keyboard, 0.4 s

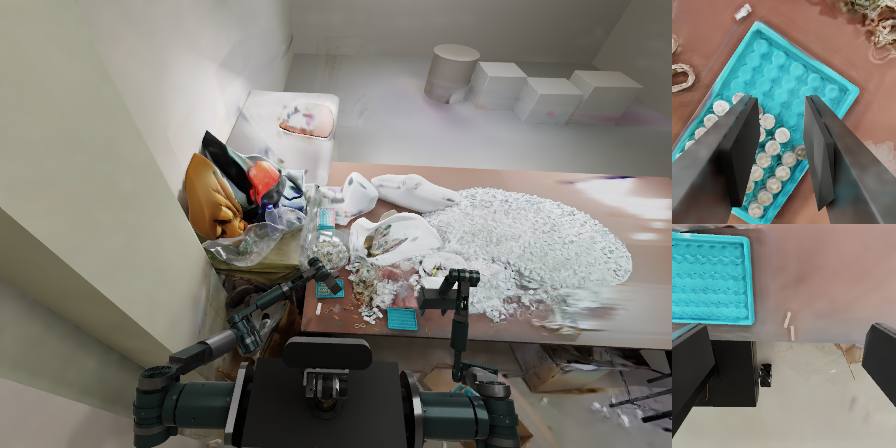R 431 1155 529, 2 100 -2, 100 -2 0, 80. L 20 1228 690, 29 94 18, 58 -2 -81, 23. Camera 1278, 2 75 66, 100 -3 0

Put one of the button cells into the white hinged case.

L> a2 f11 s1 i1 e1 x2
